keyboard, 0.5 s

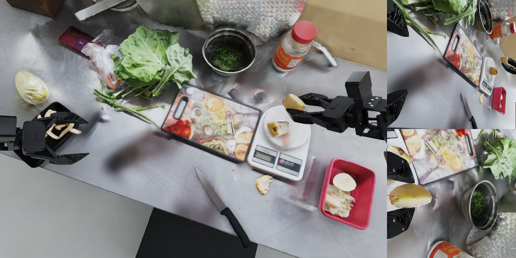R 308 657 282, -53 70 48, 68 1 73, 42. L -307 660 179, 80 57 16, 13 9 -99, 88. Camera 771, 0 95 30, 100 0 0

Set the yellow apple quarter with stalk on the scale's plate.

R> d31 f22 s19 x11 L> x1
